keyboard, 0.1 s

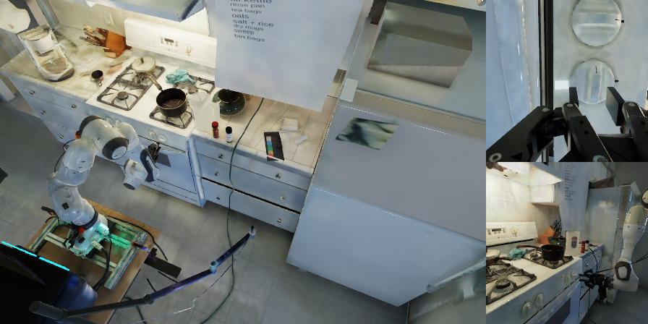R -523 1521 1170, 28 18 94, 5 -98 17, 34. Camera 1638, 0 82 57, 100 0 0

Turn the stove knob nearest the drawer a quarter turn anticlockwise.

> a2 r1 s3 x1
